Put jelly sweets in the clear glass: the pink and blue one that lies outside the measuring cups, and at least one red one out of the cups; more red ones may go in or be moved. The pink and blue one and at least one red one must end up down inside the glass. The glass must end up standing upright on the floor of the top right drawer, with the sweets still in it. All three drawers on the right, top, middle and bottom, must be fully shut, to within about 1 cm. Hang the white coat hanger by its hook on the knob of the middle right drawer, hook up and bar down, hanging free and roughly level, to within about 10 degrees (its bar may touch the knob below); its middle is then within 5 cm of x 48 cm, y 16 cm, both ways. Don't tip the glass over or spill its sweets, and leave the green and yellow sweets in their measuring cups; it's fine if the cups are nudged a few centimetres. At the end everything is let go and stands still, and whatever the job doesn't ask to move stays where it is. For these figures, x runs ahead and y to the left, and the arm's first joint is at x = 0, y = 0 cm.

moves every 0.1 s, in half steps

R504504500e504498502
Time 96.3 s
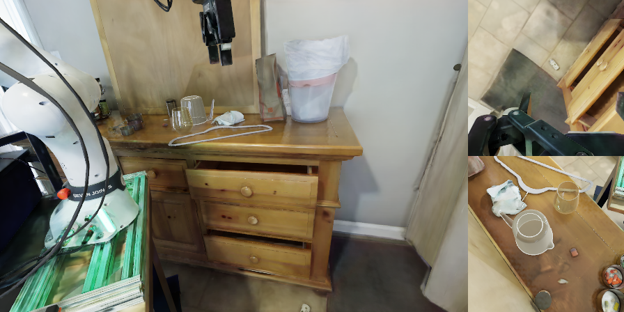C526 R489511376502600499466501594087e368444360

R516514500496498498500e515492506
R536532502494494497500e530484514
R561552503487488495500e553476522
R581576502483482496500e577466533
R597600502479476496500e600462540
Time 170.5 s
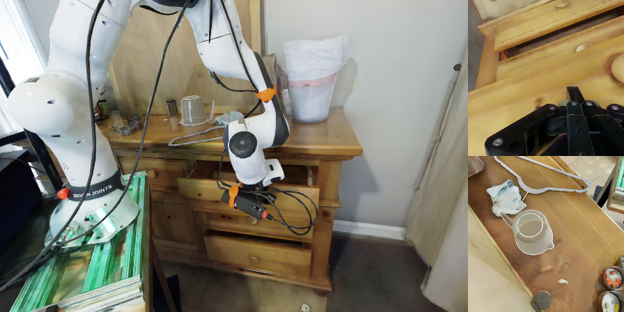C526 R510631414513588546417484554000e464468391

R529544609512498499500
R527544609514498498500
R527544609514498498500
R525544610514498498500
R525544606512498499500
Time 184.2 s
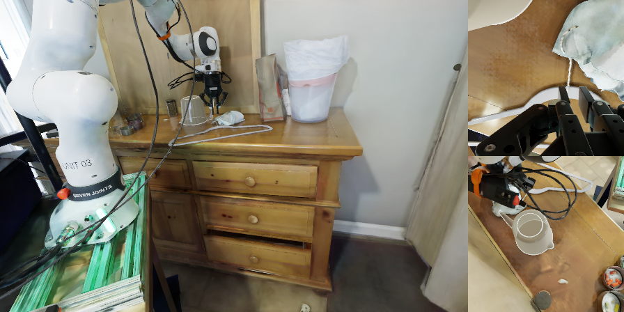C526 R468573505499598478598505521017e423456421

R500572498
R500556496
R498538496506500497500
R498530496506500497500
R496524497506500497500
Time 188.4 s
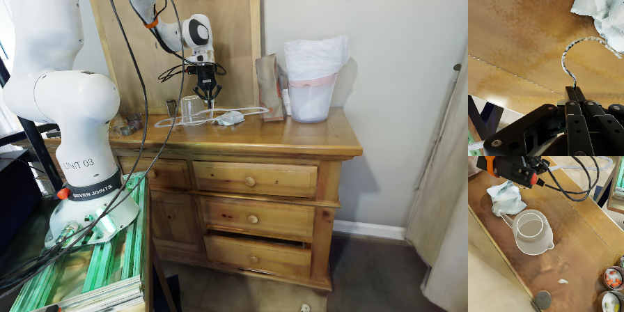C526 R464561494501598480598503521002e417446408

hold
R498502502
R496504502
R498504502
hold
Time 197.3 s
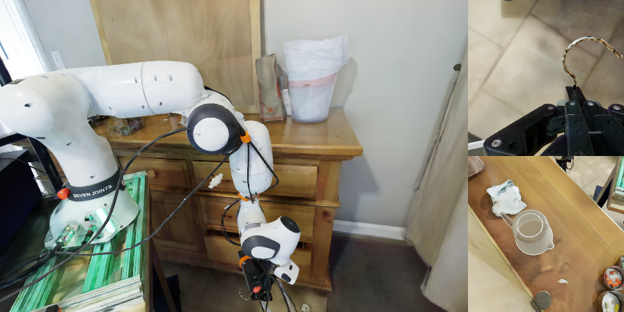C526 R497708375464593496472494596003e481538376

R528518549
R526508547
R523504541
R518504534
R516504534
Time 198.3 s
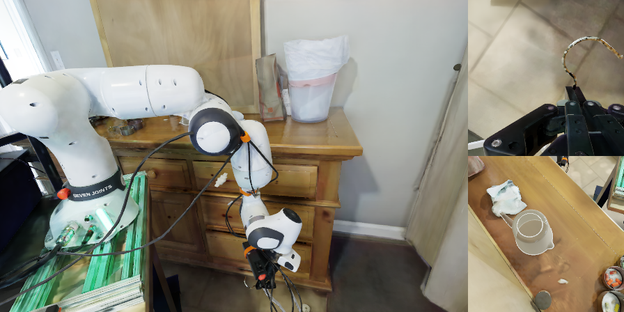C526 R501709385465593495470493595003e480541381

R512504531
R512504529
R511504525
R509504521
R508504519
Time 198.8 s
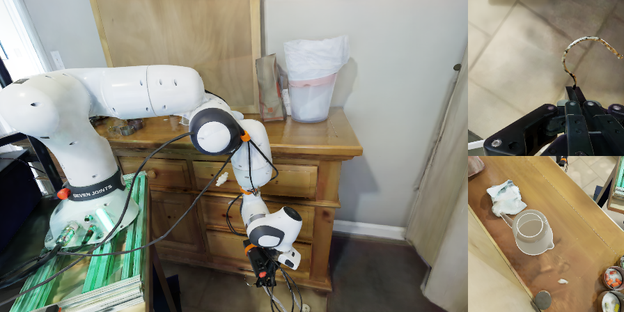C526 R502709387464593495470494595003e480541382

R508504519
R508504519
R508504519
R510504519
R510504519
R512504517
R512504517
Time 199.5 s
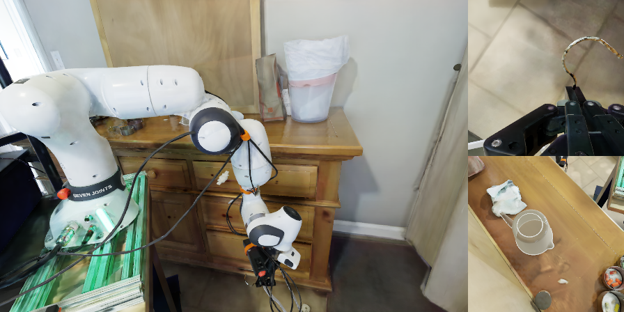C526 R502709387464593494471495596003e479541383

R512504517
R510504517
R510502517
R510502517
R510502517
R510502515
R510502515
R510502515
R510502515
R510502515
R510502515
R503498494
R499494472503500494498
R492480451503500494498
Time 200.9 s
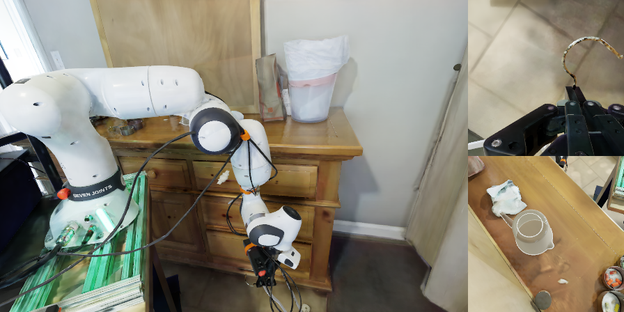C526 R502709387465594494471495596003e479541383

R486464431503500494498
R477436414
R470408403
R471412415
R472426435
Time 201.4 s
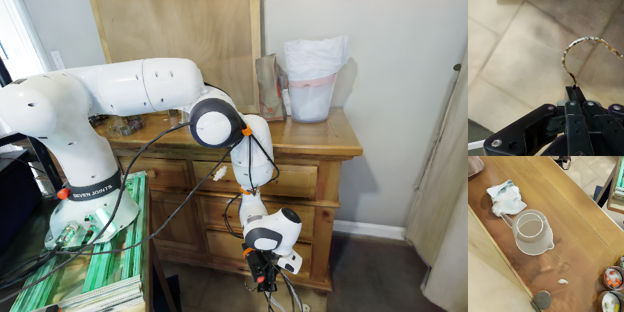C526 R503704379468595496473495596003e482535379

R470446453
R469462463
R472472465
R470478467
R466486472
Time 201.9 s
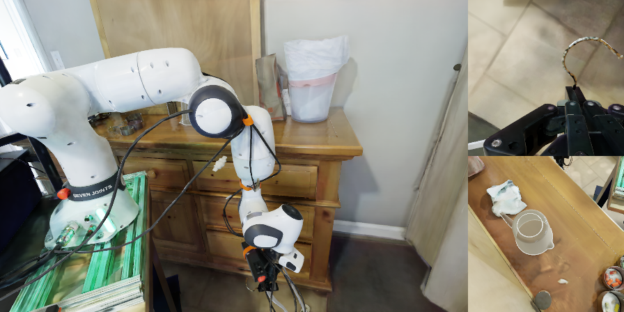C526 R503698376469595495471495596003e483529377

R466494482
R473500491
R484504500
R494504503
R503504506
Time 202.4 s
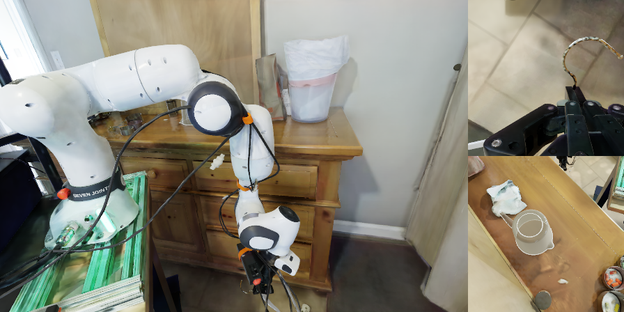C526 R498697374467594495471495595003e483528376

R505504505
R505504505
R505504505
R505504505
R504504503
R504504502
R504504500
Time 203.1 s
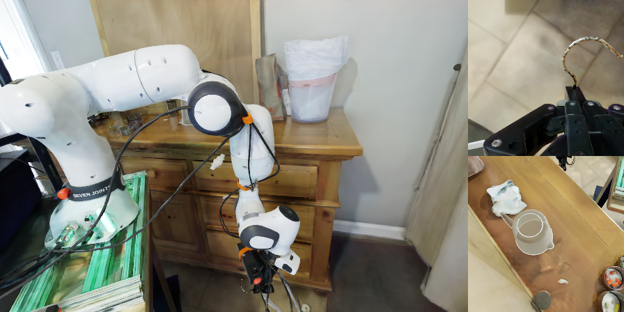C526 R499697374467594495470494595003e483528376

R502504500
R500504500
R498504500
R498504500
R498504500
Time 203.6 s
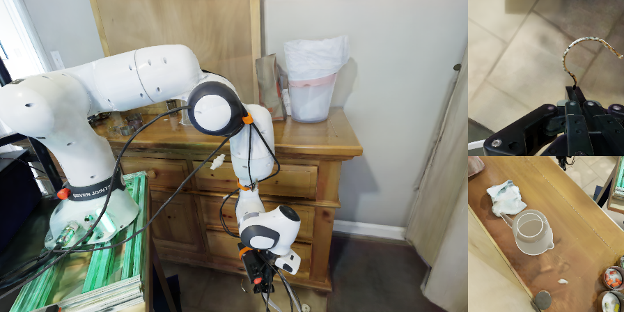C526 R499697374467594495471495595003e483528376

R498504498
R498504498
R500504498
hold
hold
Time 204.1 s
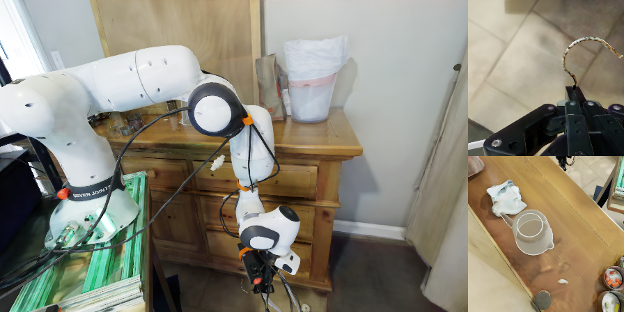C526 R499698375467594495471495596003e483528376

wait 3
R496498498e500498500
R492500501500506502498e500498500
R484500504500512504498e500500500
R475502511501520508498e500502502
R464502519501528510498e500502504
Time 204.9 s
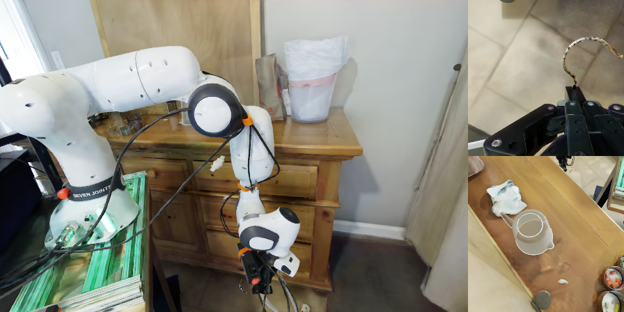C526 R497698374465594496476495597003e483529376

R457502529504536514498e499504506
R451502540504544516498e499504508
R444502551506548517498e499506508
R441502560506552517498e499506508
R438500568508558519498e499508508
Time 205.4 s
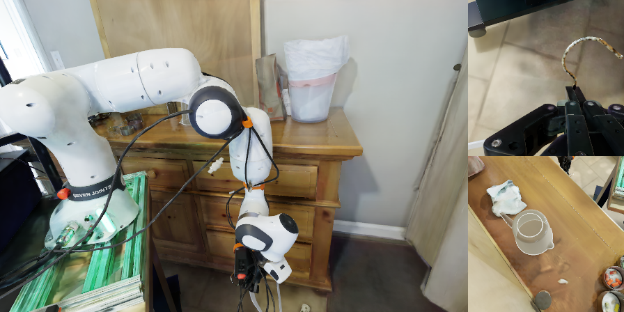C526 R488699381456590509505492600003e483530378

R435498576509562521498e499508508
R436496586511566523498e499508508
R441492596513568523498e499508508
R446490603515570522498e497508508
R455488610515572522498e497508508
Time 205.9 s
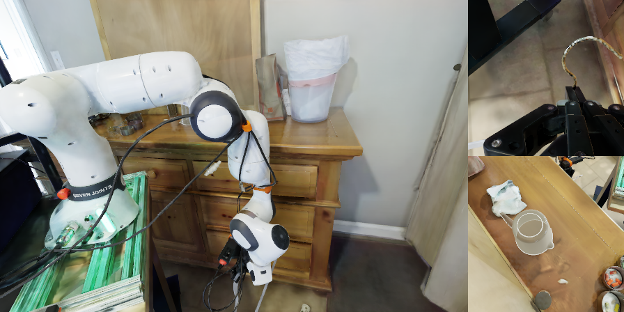C526 R476699398452581534548491587003e482532380

R465484613517572522498e497508508
R476482616517572520498e497508506
R488482614516574518498e497508506
R498482613516574518498e497508506
R507480608518572516498e497508506
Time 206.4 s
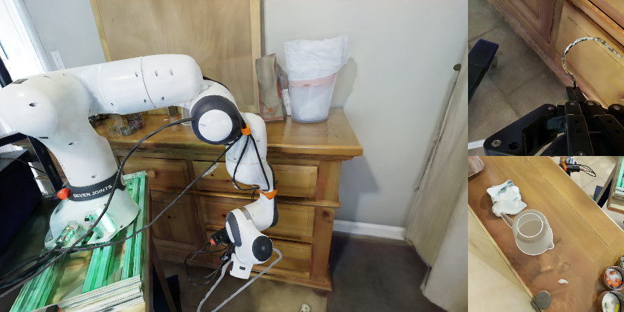C526 R473696420465570562583493555003e482534382

R516482599516570514498e497508506
R527482589516568512498e497508506
R534484580513564510498e498508504
R537486570513560508498e498508504
R539488558511556507498e498506504
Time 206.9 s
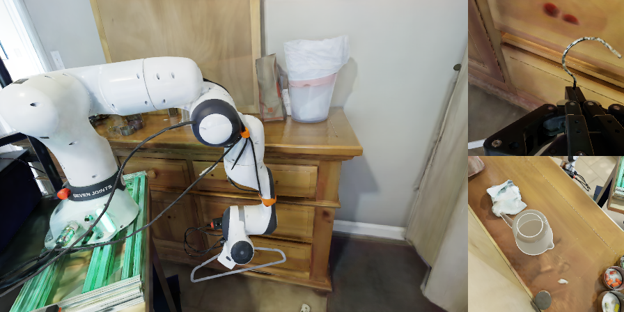C526 R480692437489560579599498515003e481535383

R538492548509552505498e498506504
R535494536507548505498e498506504
R532496528504542503498e498506502
R525498519502534502498e498504502
R516500512502526502498e498502502
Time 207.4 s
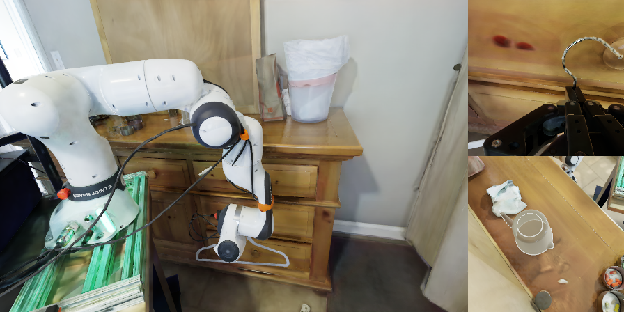C526 R487690444509555583599501488003e481536384

R507500507500518500498e500502500
R500502502498512500498e500500500
R494504499498506500498
R492504497
R492504497
R491504495
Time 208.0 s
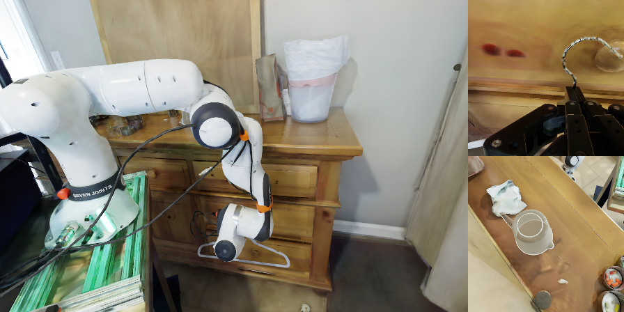C526 R489690445513555583599502483002e480537384

R492504497
R492502497
R494500499
R496498498
R498496498
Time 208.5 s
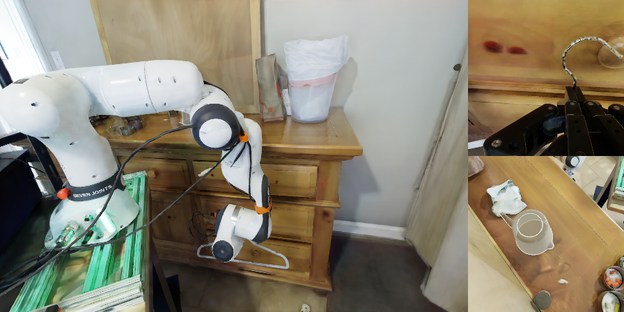C526 R488691445514555582598501482002e480537384

hold
hold
hold
R502496498
R502496498
R502496498
R502496498
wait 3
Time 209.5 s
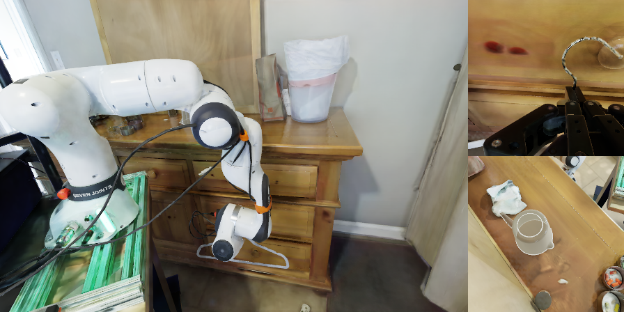C526 R488690445514555582598501482002e481537384

hold
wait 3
R508500515498502500498
R514500531
R517500540
R518502546
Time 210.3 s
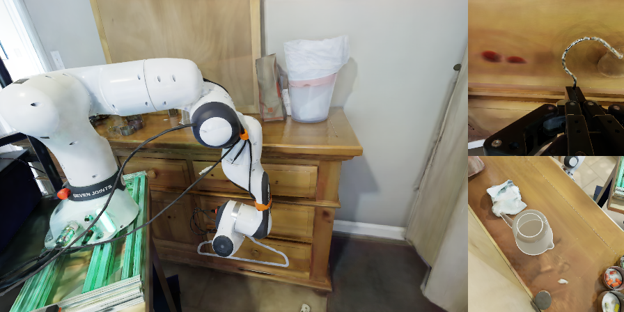C526 R489689448515556582598502481002e481536385

R517506544
R515510542e488506548
R513514537e486508550
R510514533
R511520521
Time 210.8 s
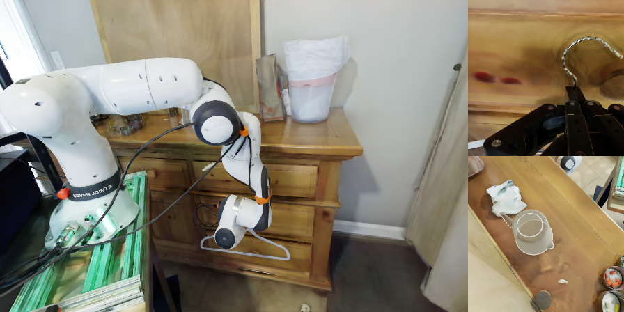C526 R491688455516556582598501481002e480536389

R515526508
R522532501
R526538501
R524540501
R520542502e480536535
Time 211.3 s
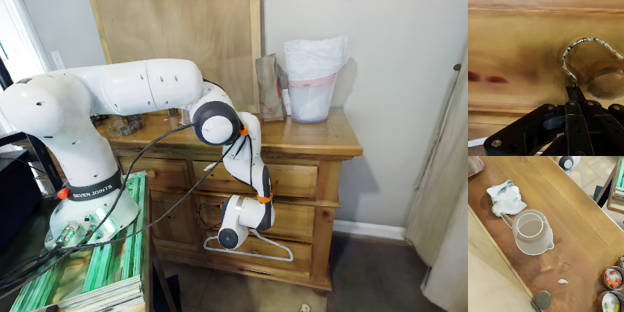C526 R494690454517556581598500480003e479537390

R518540502e480536537
R521536504
R523532507
R521530508
R519532506
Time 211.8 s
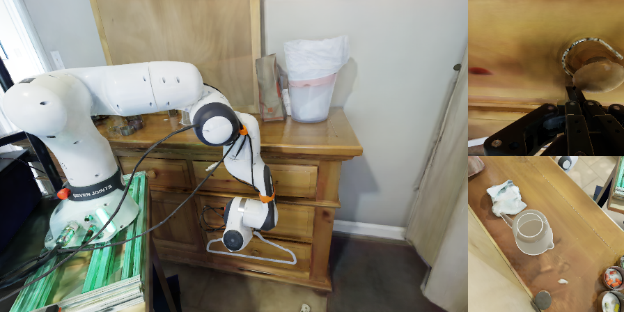C526 R498693453517558580598500480003e478539392

R519532506504494502498
R513528506504494502498
R509528507504494502498
R507530507504494503498
R505530509504494503498e479534529
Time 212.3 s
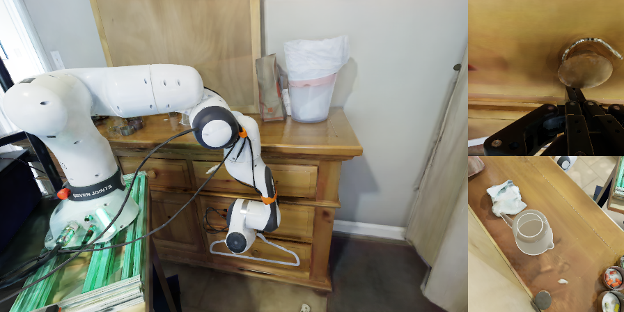C526 R501695452518558580598500479003e477541392

R505530509504492503498e480534531
R501526510504492502498
R497520512504494502498
R497518512504494502498
R497516512506496501498
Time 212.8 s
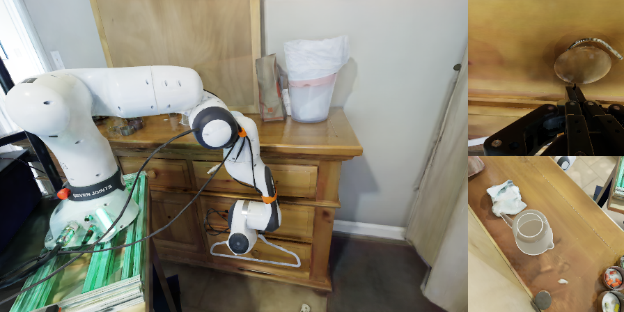C526 R502697452516558580598500480003e476542394

R499516512506496503498
R497514510504496502498
R499512510
R501510506
R500508502
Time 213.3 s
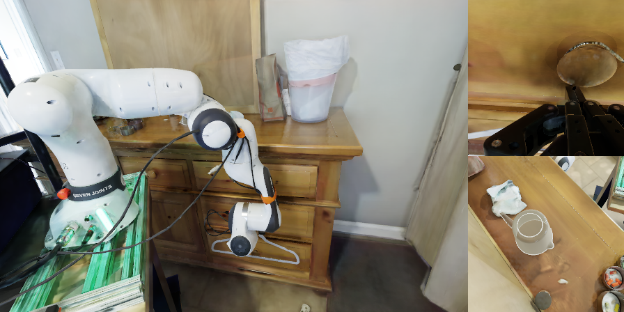C526 R502697453515556582598501482003e475544396

R500508498
R500508496
R500508496
R500508496
R500508496
R500508496
R500508496
R500508496
R500508496
R500502498498500500514
R500498500498500500510
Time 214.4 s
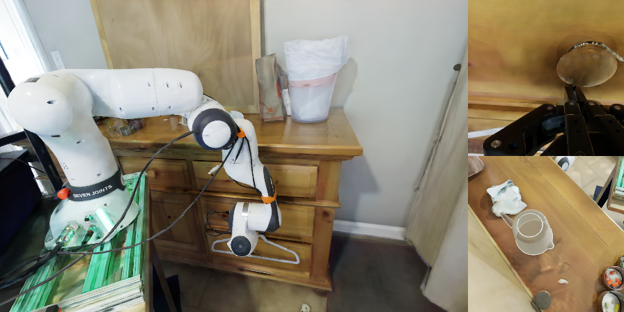C526 R502698453514556582598501482008e475545396

R500498500498500500521
R500496502498500500512
R500494502500500500510
R502492502
R502492502
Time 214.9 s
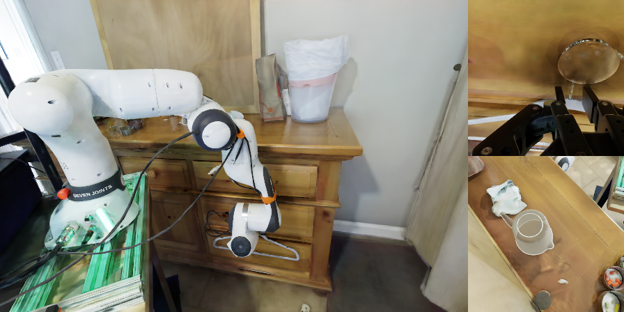C526 R502698453514556581598501482025e475545396

R502492502
R502492502
R502492502
R502492502
R502492502
R502492502
R496488484
R492484465
R488478447
R479476430
R475460410
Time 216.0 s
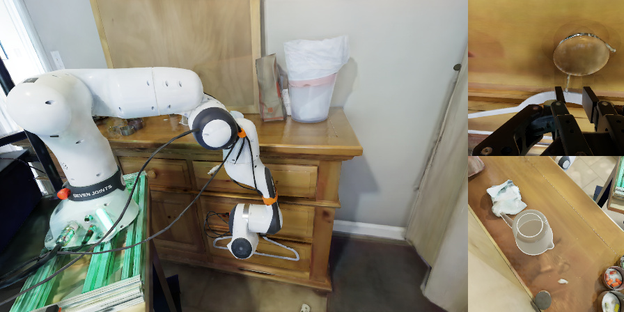C526 R501697449514557581598502482025e476543394

R472446399
R468430389
R468416383
R473430413
R477446442
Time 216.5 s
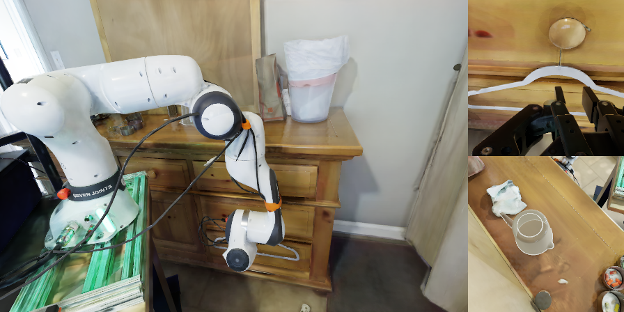C526 R499689432514557581598502482025e481534387

R478464472
R478478487
R479486491
R483490490
R487492490
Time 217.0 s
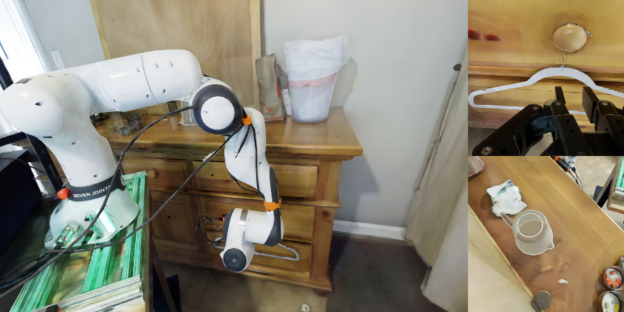C526 R497686431514556582598502482025e482531385

R495494491
R501496492
R503498496
R504500500
R502502502
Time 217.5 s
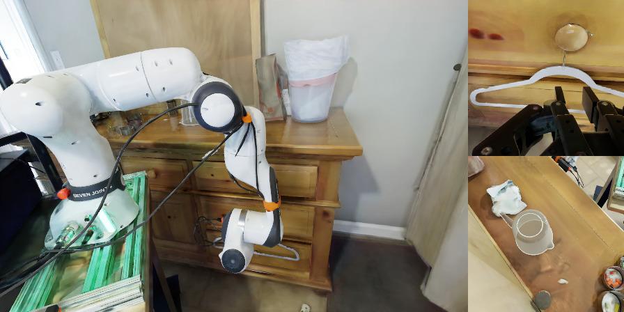C526 R496685429514556582599501483025e482529385

R502504502
R502504502
R502504502
R502504502
R500504502
R500504502
R500504500
R500504500
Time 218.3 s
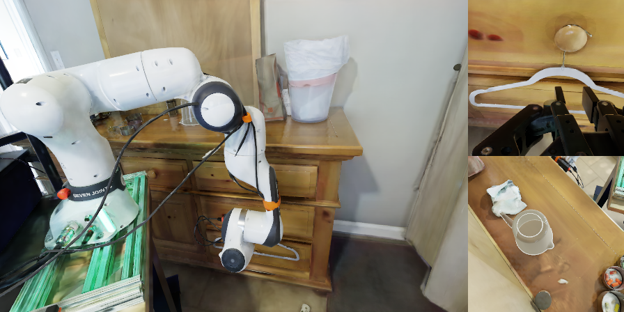C526 R497685430514556582598501482025e482529386

R500504498
R500504498
R500504498
R500504498
R500504498
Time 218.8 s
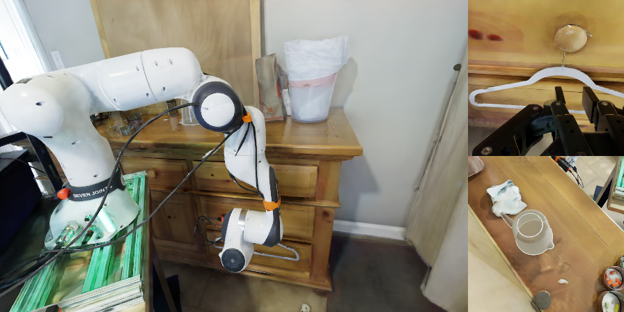C526 R497685430514556581598501482025e482529386

R500504500
hold
hold
hold
hold
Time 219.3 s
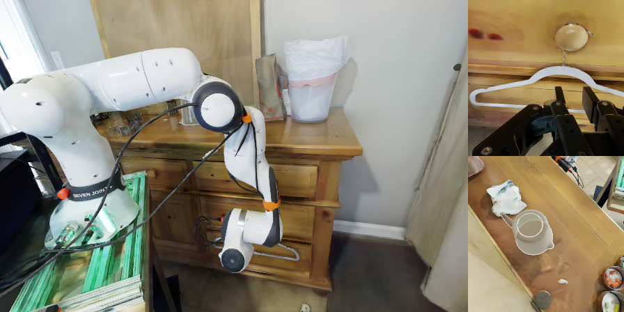C526 R496685430514556581598501482025e482530386

done
